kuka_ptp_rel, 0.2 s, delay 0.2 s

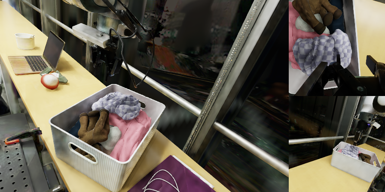R joints 8 13 4 -113 2 125 -9, 580 126 260, -2 3 -100, -33 94 4, 61. Camera 302 -410 540, 61 63 -48, 78 -59 22

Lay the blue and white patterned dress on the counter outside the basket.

PTP_REL {A1 -0.59, A2 -0.09, A3 -0.22, A4 1.14, A5 -0.51, A6 -1.23, A7 -2.08}
GRIP(60.1)
